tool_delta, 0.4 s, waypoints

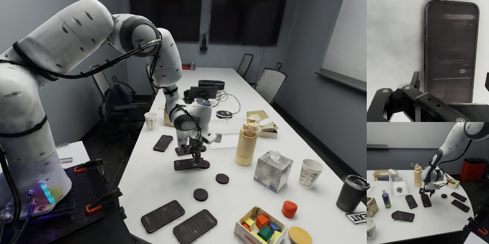R 68 614 838, -8 99 15, -13 -16 98, 88. Camera 653, 1 43 90, 100 -3 0

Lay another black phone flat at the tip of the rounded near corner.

R502502502500502502501
